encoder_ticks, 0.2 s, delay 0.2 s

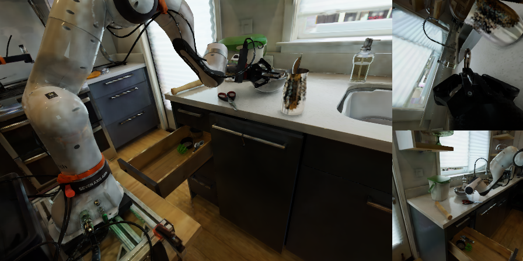R joints -4 37 -3 -96 -106 125 21, 769 -246 100, 49 -85 -21, -44 -4 -90, 14. Camera -81 -571 368, 60 62 -50, 66 -74 -13
2006,2465,2018,955,840,3474,2291,14

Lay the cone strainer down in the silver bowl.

2006,2461,2017,950,839,3473,2294,32
